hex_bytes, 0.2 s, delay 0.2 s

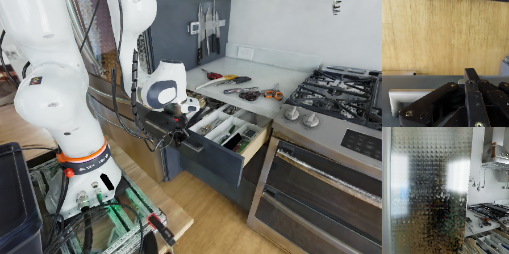R -64 514 596, 0 100 -1, -75 1 66, 0. Camera 426, -1 58 81, 100 2 0

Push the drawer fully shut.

6987FF80E7FF7697FFFEA
